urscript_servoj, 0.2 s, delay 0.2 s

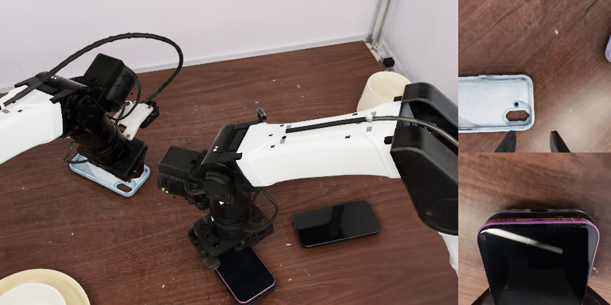R joints 55 120 88 -58 -1 35, 223 -77 28, 0 0 -100, 35 -94 0, 72. L joints -40 130 112 -52 1 4, 400 64 75, 24 -23 -94, -69 -72 0, 33. Camera -124 2 705, 63 -14 -76, -22 -98 0
servoj([0.9646, 2.0946, 1.5399, -1.0127, -0.0117, 0.6092]) # right
rq_move(59) # right
servoj([-0.6961, 2.2715, 1.9530, -0.9145, 0.0202, 0.0713]) # left
rq_move(164) # left

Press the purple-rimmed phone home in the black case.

servoj([0.9675, 2.0279, 1.5328, -1.0165, -0.0093, 0.6117]) # right
rq_move(32) # right
servoj([-0.6991, 2.3345, 1.8843, -0.7570, 0.0079, 0.0276]) # left
rq_move(162) # left
